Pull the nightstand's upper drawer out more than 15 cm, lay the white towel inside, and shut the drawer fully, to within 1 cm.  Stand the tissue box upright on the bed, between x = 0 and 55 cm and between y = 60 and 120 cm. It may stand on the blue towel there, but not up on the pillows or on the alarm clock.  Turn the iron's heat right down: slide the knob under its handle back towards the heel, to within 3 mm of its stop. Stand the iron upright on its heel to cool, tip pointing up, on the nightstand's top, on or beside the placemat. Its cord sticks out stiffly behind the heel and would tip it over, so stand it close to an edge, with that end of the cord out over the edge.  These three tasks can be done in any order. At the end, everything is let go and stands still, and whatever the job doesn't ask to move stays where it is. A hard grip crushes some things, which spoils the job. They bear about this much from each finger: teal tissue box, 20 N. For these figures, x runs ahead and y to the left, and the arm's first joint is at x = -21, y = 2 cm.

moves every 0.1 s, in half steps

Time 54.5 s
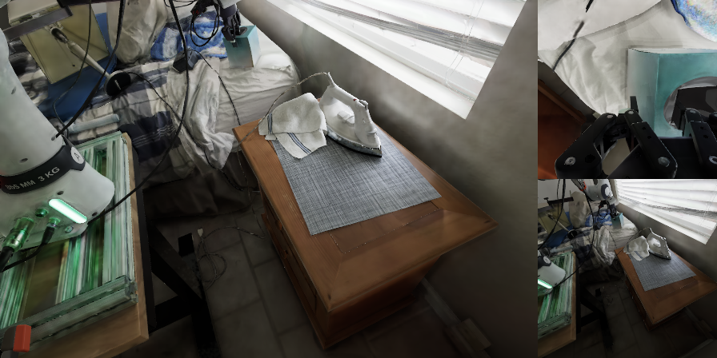C548 R454602532507597524529475592042e413501410

hold
hold
hold
hold
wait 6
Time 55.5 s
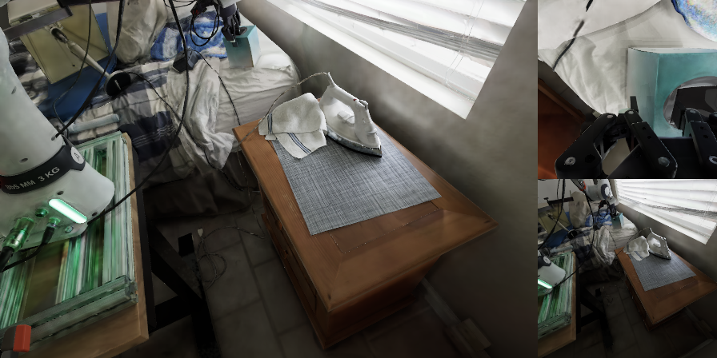C548 R454602532508597524528475593042e413501410

hold
hold
hold
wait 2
R499470494
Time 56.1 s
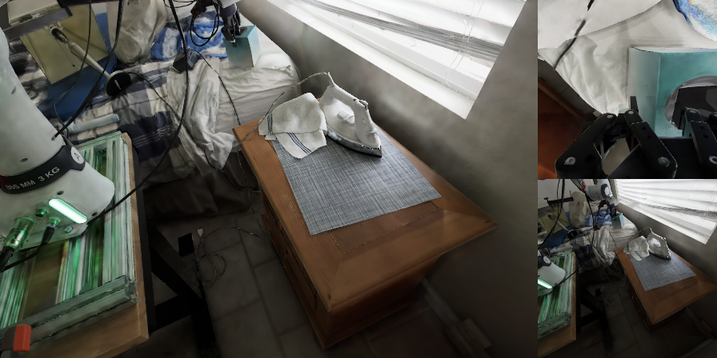C548 R454602531508597524528475593042e413500410

R498440485
R498416471498500501500
R500404459497498502500
R506426433489490504508
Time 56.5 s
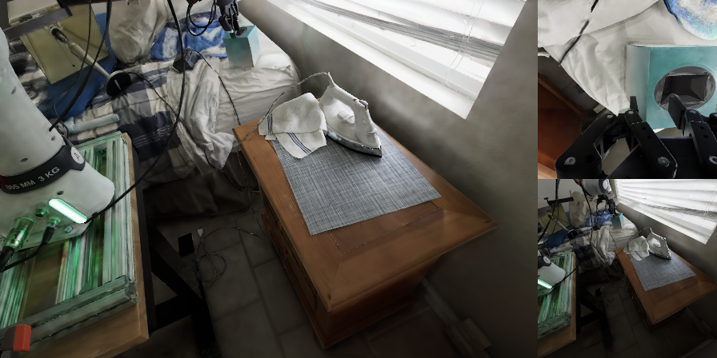C548 R454591529508597523528475593043e412491407

R512454411483484507508
R518478398481476506506
R519492395479474507507
R515496395480472509507
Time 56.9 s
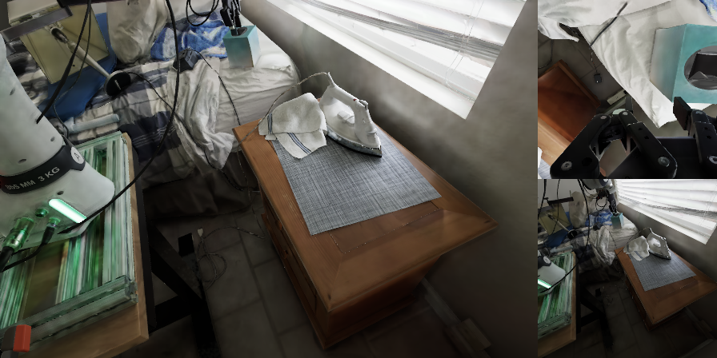C548 R458586517506599514522485596052e414482403

R510496400480470509506
R505494426486474508500
R501494428487474505508
R501496424486474503508
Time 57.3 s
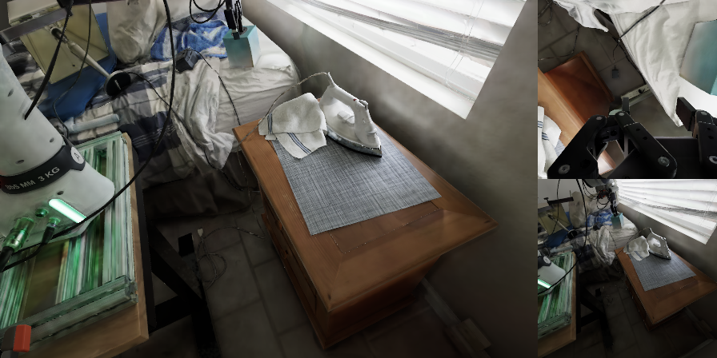C548 R461586501502600503510497599062e415476398

R500498415484472504507
R500496434487476505500
R499496429488476502500
R497498426486476499500
